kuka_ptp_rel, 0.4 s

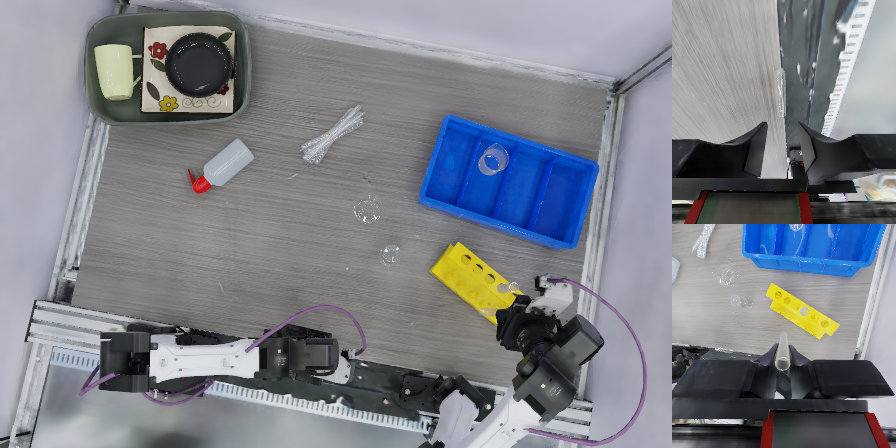R joints -34 60 76 -79 -30 -23, 194 -342 255, 60 20 -77, 4 -97 -22, 15. L joints -79 86 60 -51 3 13, 49 36 87, -2 -24 -97, -100 4 1, 48. Camera 147 -22 1526, 12 1 -99, 18 -98 1

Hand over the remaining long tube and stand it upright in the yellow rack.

R: PTP_REL {A1 -3.46, A2 2.62, A3 -1.19, A4 6.78, A5 2.15, A6 -4.03}
R: GRIP(0.0)
L: PTP_REL {A1 0.00, A2 -0.09, A3 0.03, A4 0.04, A5 0.35, A6 0.23}
L: GRIP(48.0)
